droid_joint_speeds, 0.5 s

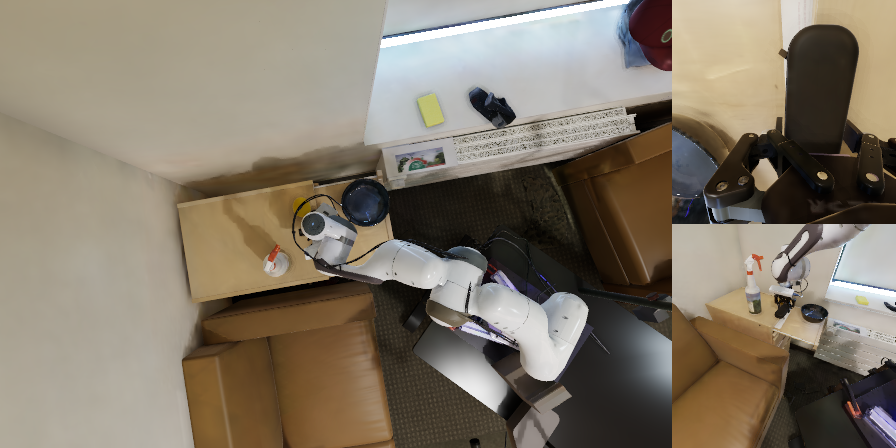R joints 8 64 4 -68 -4 132 55, 736 144 12, 0 2 -100, 71 71 1, 74. Camera 624 148 1579, 5 -4 -100, -81 -58 -2

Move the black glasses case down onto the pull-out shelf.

[0.00, -0.04, 0.00, -0.05, 0.01, 0.01, -0.01, 0.76]
